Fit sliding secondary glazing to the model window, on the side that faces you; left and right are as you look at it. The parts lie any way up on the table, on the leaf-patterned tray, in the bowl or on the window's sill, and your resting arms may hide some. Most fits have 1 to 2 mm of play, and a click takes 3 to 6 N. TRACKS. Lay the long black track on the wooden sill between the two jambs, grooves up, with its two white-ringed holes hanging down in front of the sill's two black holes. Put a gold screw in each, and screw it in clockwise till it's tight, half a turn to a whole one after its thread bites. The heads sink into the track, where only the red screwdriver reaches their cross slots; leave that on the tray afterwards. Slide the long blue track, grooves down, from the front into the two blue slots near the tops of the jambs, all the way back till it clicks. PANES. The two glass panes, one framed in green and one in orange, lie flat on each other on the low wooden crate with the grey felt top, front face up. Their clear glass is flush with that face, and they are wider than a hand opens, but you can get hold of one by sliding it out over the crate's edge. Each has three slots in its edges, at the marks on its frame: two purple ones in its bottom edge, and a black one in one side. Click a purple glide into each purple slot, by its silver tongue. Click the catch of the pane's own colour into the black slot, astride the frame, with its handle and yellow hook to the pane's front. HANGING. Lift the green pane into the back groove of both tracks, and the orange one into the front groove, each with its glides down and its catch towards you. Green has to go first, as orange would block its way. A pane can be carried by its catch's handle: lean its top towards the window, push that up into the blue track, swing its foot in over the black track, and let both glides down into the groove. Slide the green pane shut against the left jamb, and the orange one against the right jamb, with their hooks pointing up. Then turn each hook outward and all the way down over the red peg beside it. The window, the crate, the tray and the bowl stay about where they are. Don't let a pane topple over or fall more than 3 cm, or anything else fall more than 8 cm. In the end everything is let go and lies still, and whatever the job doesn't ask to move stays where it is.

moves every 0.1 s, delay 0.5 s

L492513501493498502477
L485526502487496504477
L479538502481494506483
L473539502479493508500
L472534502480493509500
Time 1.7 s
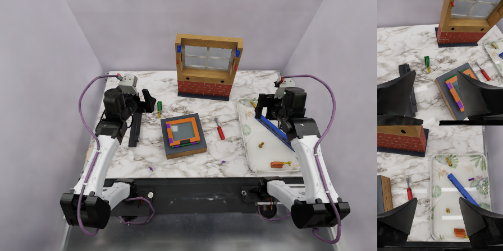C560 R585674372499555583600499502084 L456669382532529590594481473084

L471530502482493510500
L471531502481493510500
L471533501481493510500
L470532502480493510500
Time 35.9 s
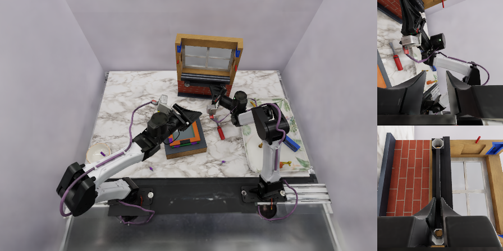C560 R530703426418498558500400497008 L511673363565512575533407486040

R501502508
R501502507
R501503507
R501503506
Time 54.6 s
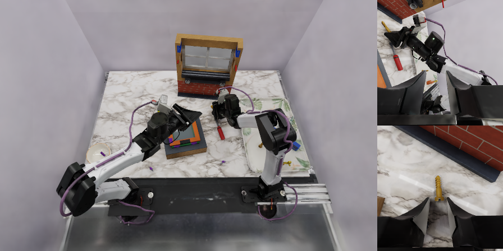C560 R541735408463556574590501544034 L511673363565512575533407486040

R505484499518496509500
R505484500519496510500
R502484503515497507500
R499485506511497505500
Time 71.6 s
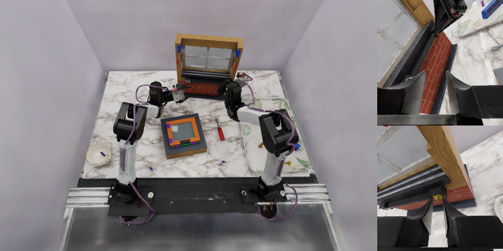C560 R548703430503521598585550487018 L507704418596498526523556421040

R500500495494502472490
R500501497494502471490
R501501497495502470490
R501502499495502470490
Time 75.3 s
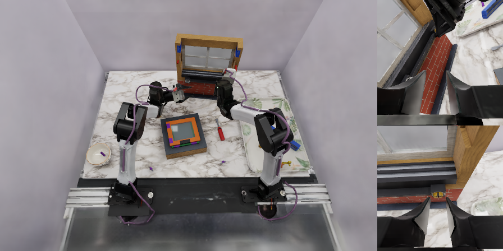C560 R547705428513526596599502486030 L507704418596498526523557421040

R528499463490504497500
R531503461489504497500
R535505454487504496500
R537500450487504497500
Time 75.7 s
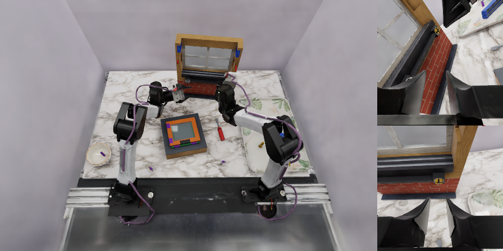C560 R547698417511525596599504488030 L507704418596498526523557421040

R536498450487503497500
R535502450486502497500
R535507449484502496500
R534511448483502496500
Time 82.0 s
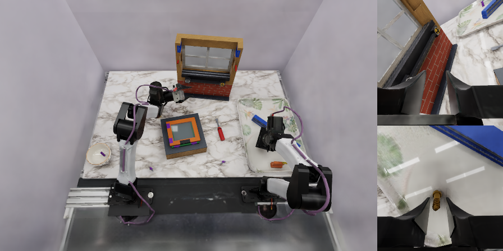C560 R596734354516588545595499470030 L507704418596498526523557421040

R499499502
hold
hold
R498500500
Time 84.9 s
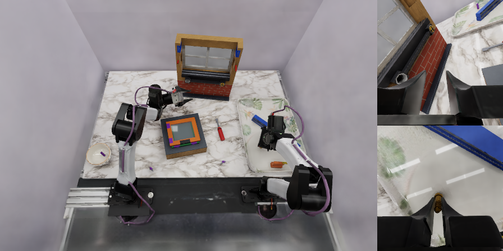C560 R596730355515587547596499471011 L505705412596499527524548415040

R455476503492495522490 L492476481482496486500
R456474505493495521490 L495483486481496486500
R456472507494495521490 L497483487482497486500
R457471508495495520490 L499479487485497486500
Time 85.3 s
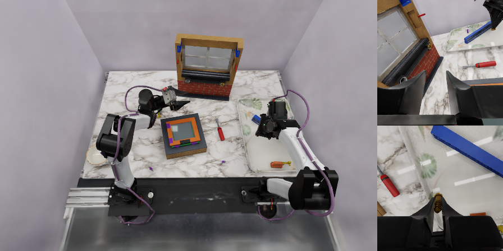C560 R586714363501587550596513476011 L501686395595491530531532411040

R456471508495494520490 L500479488486497485500
R456470509495494521490 L502480489486498485500
R457470509495494520490 L503481490486498485500
R457469509494494521490 L503481490486498485500
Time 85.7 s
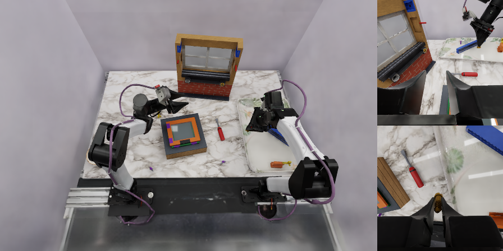C560 R573708367482588544593530479011 L499680388593486534536513407040

R456468508494494521490 L502480489486498485500
R457468508495494521490 L501480490487498485500
R457467508495493521490 L500483493491498488500
R457466508495493521490 L498487497495497491500
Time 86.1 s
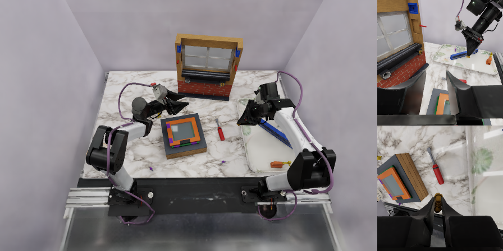C560 R562701371465584540588545483011 L499676385591481538537495407040

R458465510496493521490 L498490498498497494500
R457465509495493521490 L497491499500498496500
R456464510496493522490 L498492498501498497500
R457463512497493522490 L498492498501498497500
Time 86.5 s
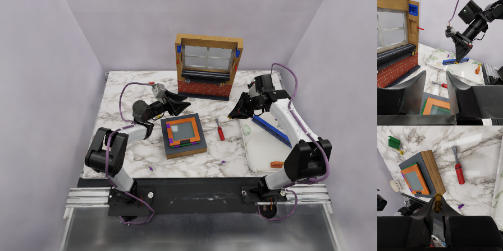C560 R550694376449579536580558485011 L501673382588477541536478409040

R457462512498493522490 L498493498501498498500
R458461513498493522490 L499494499
R461461512499493521490 L500497500
R470468508499494517490
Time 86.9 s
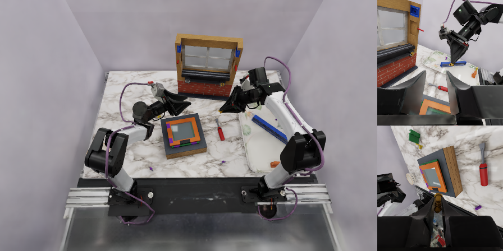C560 R539687379435570529570570485011 L501672382587475542536473411040

R475470507500495515490 L500502501
R478472506500495514490 L500502500
R479473506501495513490 L500502500
R481475505501495512490 L500502501
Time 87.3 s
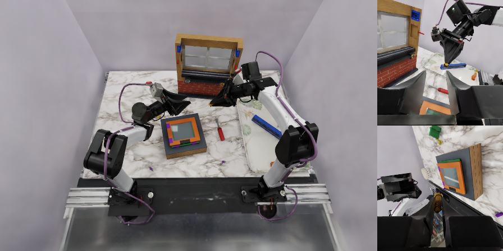C560 R527680384423559524557581485011 L501670382586472544537474411040

R484478503501495510490 L500502500
R486479503501495509490 L500502501
R488479503502496508490 L500502500
R488480502502496508490
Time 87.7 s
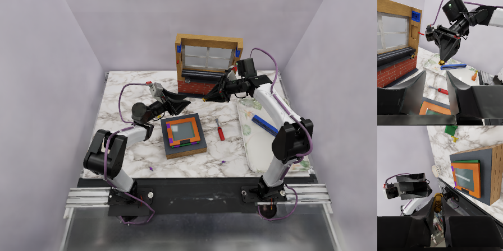C560 R520675386416551521548586484011 L501670382586472544537474411040

R489481501502496508490 L500502500
R489482501502496507490 L500502500
R492484501502496506490
R494486500502496505490
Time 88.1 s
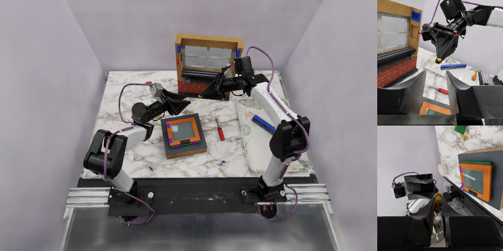C560 R516672388413545519543589484011 L501670382586472544537474411040

R496487500502496504490
R497488499502496504490
R497488499502496504490
R497489498502497503490
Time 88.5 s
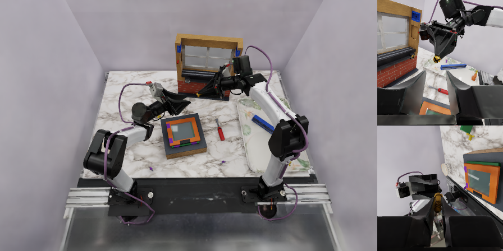C560 R514671389411542518539590484011 L501670382586472544537474411040

R498491499502497503490
R499494499502498502490
R499497499
hold
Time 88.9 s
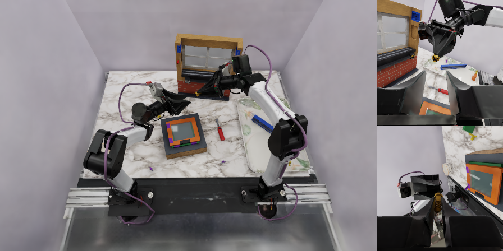C560 R513670389410541518538591484011 L501670382586472544537474411040

hold
hold
hold
L508497505500501499500
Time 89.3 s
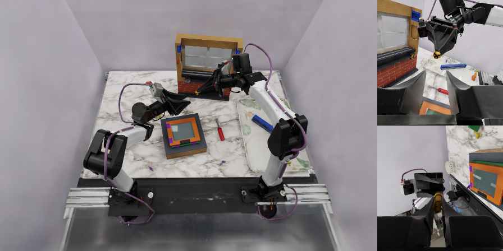C560 R513667389409538516536592486011 L501670382586472544537474411040

L514495508
L517493510501501499500
L517489513
L513487514503499498500
L511487515503498498500
L510489514503498498500
L509489513503498498500
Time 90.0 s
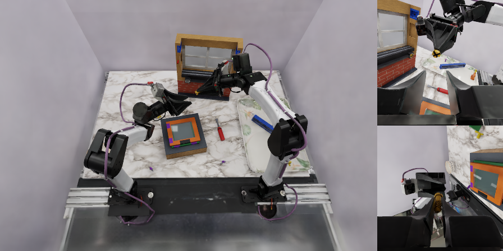C560 R512667389409538516536592487011 L503671381587473542535473411040

L509488512503497498500
L508488512503497498500
L508489512503497498500
L505490512503497498500
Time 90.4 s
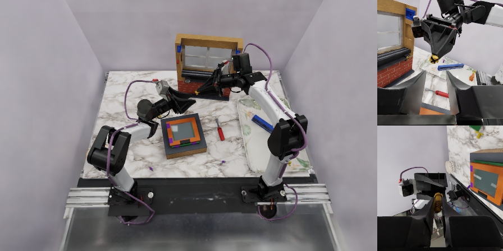C560 R512667389409538516536592487011 L507670383588473540533472410040

L503492511503497499500
L501491509503497499500
L501490508503497499500
L501490508504497499500
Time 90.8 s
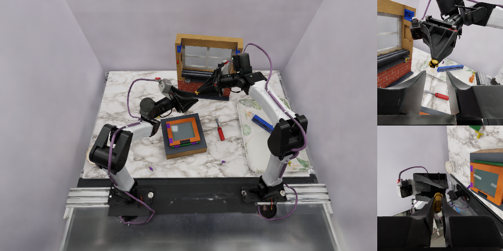C560 R512667389409538516536592487011 L509669384588472540532472410040

L501489508504497499500
L501490507504497499500
L501495505
L500500503
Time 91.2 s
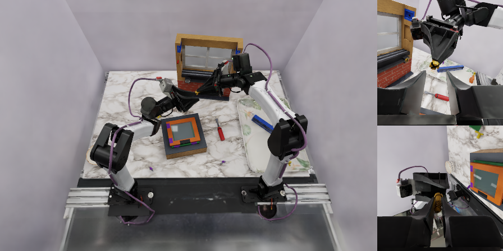C560 R512667389409538516536592487011 L510669385587473540532471410040

L500503501
hold
hold
L500500499500501500460
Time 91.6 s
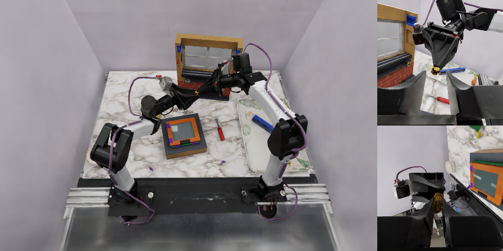C560 R512667389409538516536592487011 L510666386586470541534474410040

L500501499499501500460
L500500499500501500475
L500500500499500500483
L500501500499500500483
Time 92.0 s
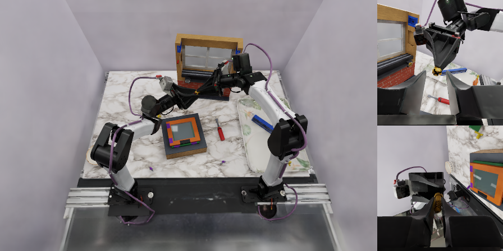C560 R512667389409538516536592487011 L510666387586470542535474410040

L500501500499500500483
hold
hold
hold
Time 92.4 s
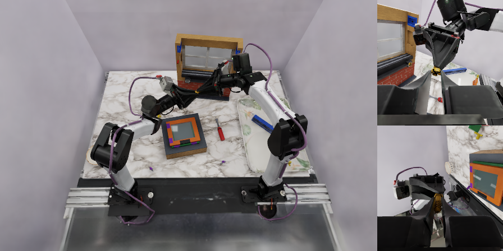C560 R512667389409538517536592487011 L511666387586470541535475410018

hold
R511496498499500500521
R520493497499500500521
R522492496499500500520
R524488495
R523485494 L500498499
R521481491 L499498499
R519479491503499501500 L499498499
R518478491503499501500 L499497500
R516478491503500501500 L500497499
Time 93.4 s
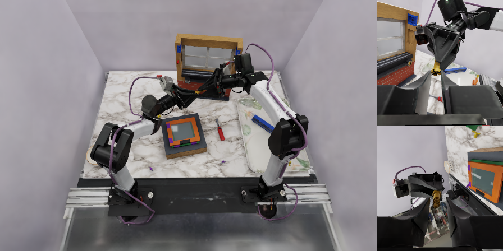C560 R515668389409539516537592485031 L511667387586471542535474410018

R515478490503500501500 L500497499
R514477489503499502500 L500497499
R514476489504499502500 L499497499
R512475490504499502500 L499498499
